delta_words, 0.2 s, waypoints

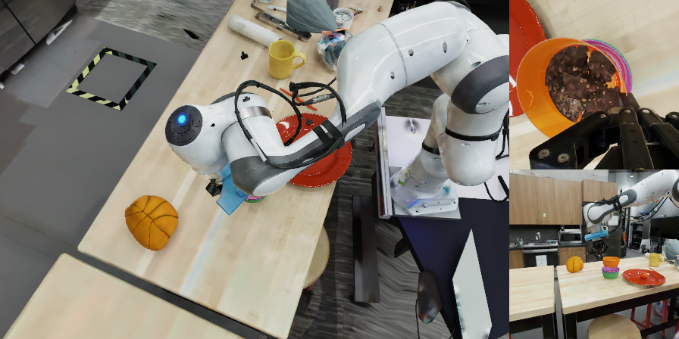R -49 769 355, 21 97 15, -71 25 -66, 1. Camera 904, 0 89 45, 100 1 0

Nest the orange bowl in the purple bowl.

R left 7 up 1 away 4 tipaway 2 cw 1 tipleft 1 close 1
